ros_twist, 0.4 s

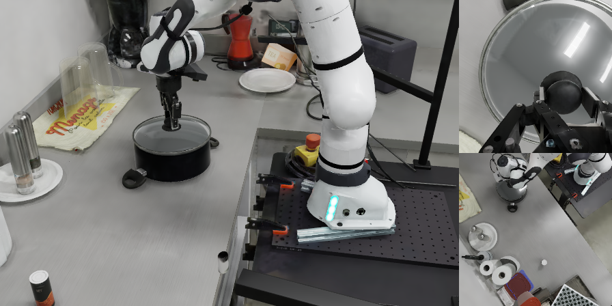R 503 -255 150, -1 1 -100, -56 83 1, 47. Camera 91 1143 947, 14 -84 -53, -99 -16 0

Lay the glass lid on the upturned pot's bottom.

twist: {linear: {x: -0.001, y: 0.000, z: 0.001}, angular: {x: 0.00, y: 0.00, z: 0.00}}
gripper: {position: 0.008}
